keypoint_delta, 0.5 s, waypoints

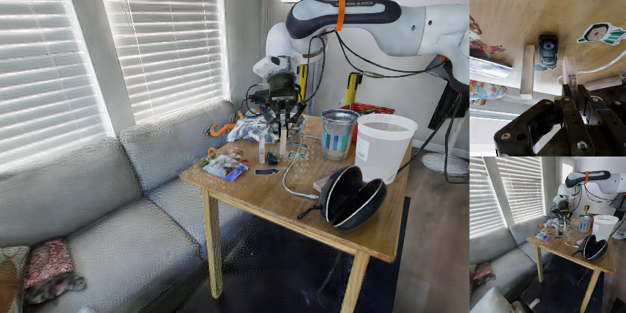R 117 265 617, -7 70 -71, 100 0 -10, 14. Camera 345, -3 47 88, 100 6 0

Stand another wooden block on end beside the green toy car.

R500518498515502499488501502
